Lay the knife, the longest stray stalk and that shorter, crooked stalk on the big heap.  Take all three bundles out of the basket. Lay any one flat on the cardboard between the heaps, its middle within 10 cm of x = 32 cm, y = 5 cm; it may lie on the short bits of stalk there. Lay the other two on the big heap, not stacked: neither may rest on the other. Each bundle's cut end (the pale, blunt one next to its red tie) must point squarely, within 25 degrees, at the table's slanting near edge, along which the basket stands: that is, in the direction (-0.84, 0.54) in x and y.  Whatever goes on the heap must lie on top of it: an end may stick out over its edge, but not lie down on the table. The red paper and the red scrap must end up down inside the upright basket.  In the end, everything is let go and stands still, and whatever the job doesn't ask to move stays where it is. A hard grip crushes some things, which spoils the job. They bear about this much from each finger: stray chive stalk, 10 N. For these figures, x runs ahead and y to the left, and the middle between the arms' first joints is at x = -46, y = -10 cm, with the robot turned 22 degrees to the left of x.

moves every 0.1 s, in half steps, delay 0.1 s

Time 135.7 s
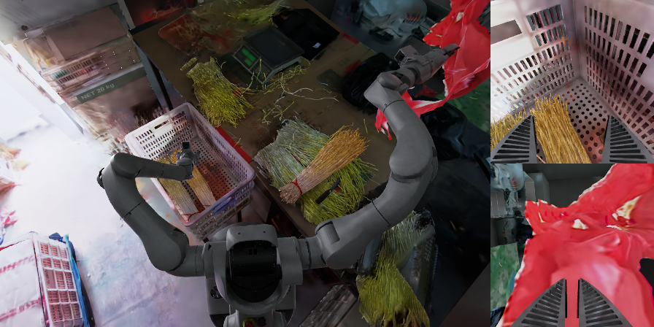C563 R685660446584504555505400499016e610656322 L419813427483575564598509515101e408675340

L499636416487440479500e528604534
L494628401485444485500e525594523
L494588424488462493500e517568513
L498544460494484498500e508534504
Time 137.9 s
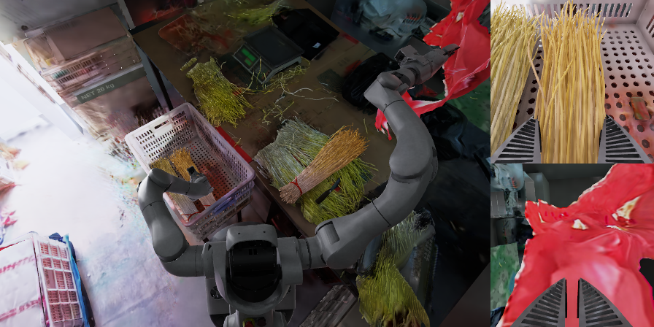C563 R685660446584504555505400499016e610656322 L417860409467582547582500557087e420714347

L498500500500500500460
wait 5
L502494504e500496502
L507480512498504500490e500480504
L515456527498508502490e502456508
L522430543498510502490e501434512
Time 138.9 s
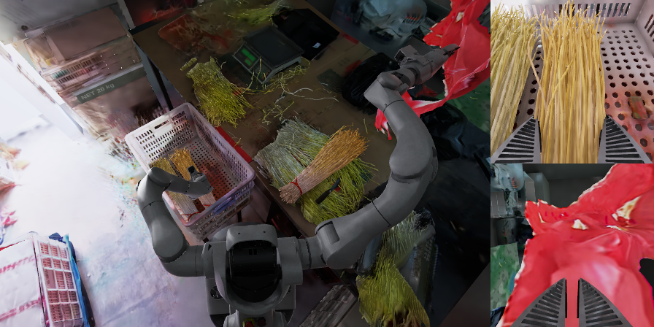C563 R685660446584504555505400499016e610656322 L417858410468583546583501556087e420711348

L527406552496514502490e501412510
L527386554494518504490e500392506
L523366553494520508490e500378498
L517348547495522510490e501368488
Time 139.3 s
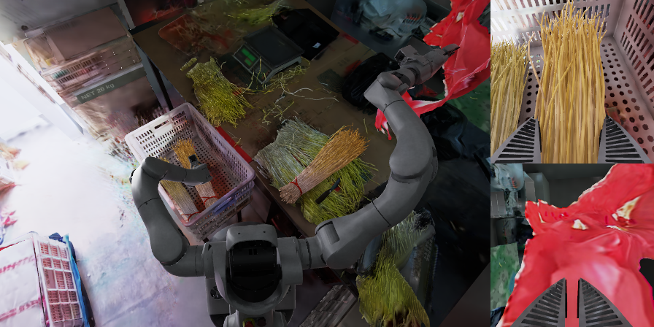C563 R685660446584504555505400499016e610656322 L421841417470584545588506547087e420695349

L510336535493524512490e501358476
L501326520493524516490e504354462
L493320510495524518490e505356448
L482320495495522520490e506360434
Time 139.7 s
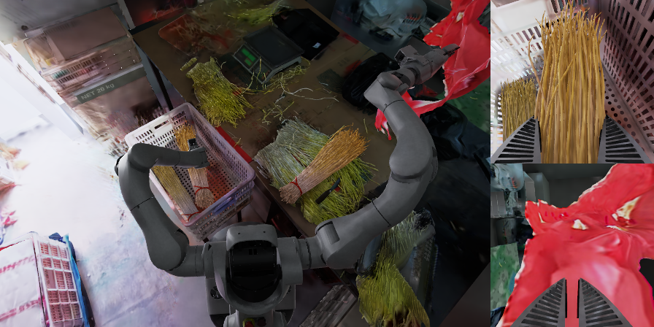C563 R685660446584504555505400499016e610656322 L422811420470585544593517532087e420669343

L473322480493520522490e504370422
L468328470495518524490e505380414
L462340462495516524490e507394410
L458354456497512524490e507408408
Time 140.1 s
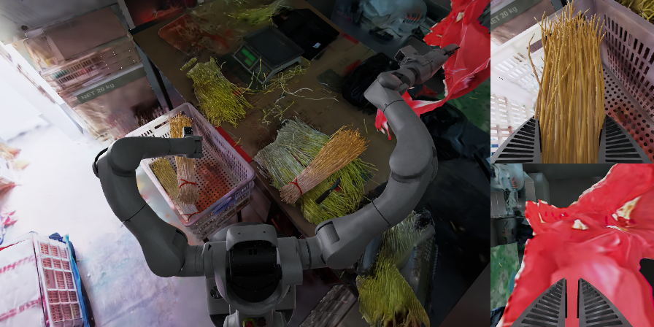C563 R685660446584504555505400499016e610656322 L416780414463583543593532518087e420645329

L461368454497510522490e505424410
L465388454497510518490e505438418
L468410460497508516490e504452430
L476432471499504512490e505468448
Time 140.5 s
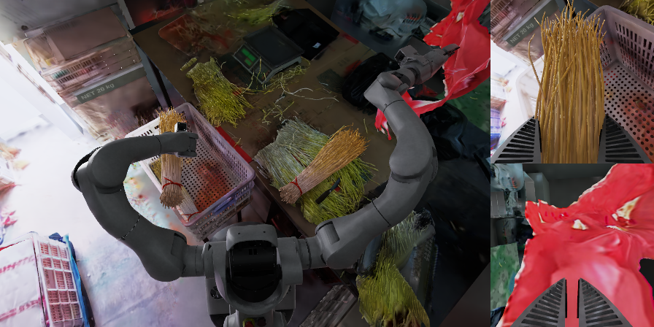C563 R685660446584504555505400499016e610656322 L409758403456579542589545510087e421631314

L485458483502502508490e504482468
L490480493e503492486
L496490500
L496494502
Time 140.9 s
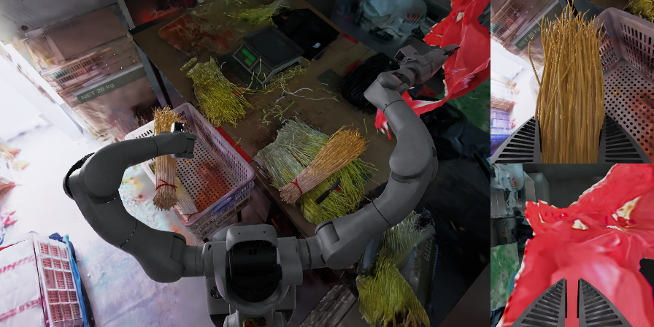C563 R685660446584504555505400499016e610656322 L407751400453577543587548509087e421627307

L496494502
L496496502
L496496502
L496496502
L498496502
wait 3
L503498512e504502504
L514492539504506500490e509504515
L534488578508514498490e518508527
